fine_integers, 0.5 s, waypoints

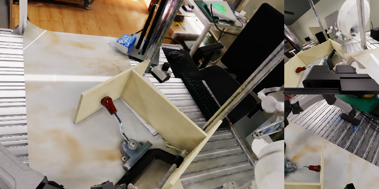R 570 -308 134, 95 30 -8, 25 -89 -37, 0. Camera 325 -509 765, 45 57 -68, 89 -30 34
57033,-30831,13355,-20168,764,-17613,0

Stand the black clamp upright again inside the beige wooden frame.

58899,-28489,16333,-19903,144,-17954,0
